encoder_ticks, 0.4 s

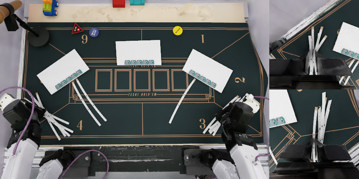R joints -16 60 16 -11 18 25, 199 -402 18, 44 -45 -78, -72 -70 1, 9. L joints 27 68 21 -5 -18 -23, 213 455 35, 38 52 -77, 82 -57 2, 20. Camera 209 17 813, 12 -1 -99, -1 -100 1
1867,2734,2227,1926,2251,2329,9,2356,2820,2290,1988,1845,1786,20

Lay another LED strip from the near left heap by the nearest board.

1883,2674,2276,1823,2267,2354,1,2353,2826,2274,1998,1828,1774,19
